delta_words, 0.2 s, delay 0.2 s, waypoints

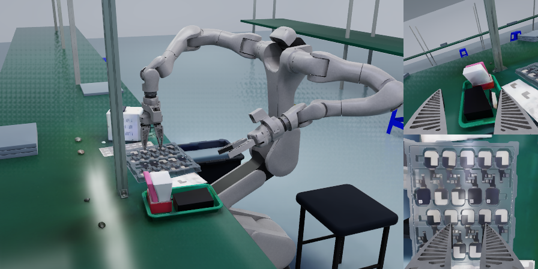R -230 741 1870, -1 100 -1, -92 -1 -39, 67. L 88 614 1480, -88 34 -33, -24 29 93, 119. Camera 811, 0 34 94, 100 0 0

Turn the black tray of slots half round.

R right 2 down 4 away 1 ccw 1 tipright 1 close 1
